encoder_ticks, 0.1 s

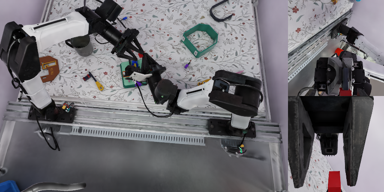R joints 77 112 44 73 53 -62, 228 0 181, 91 40 6, 16 -50 85, 5. L joints -37 107 81 -38 64 -53, 228 31 191, -40 -82 -40, 20 -51 84, 44. Camera -154 -21 854, 31 2 -95, 8 -100 1
2923,3322,2548,2881,2652,1337,5,1625,3261,2968,1615,2775,1449,44

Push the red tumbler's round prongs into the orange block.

2923,3322,2548,2881,2652,1337,0,1626,3241,2966,1633,2749,1439,44
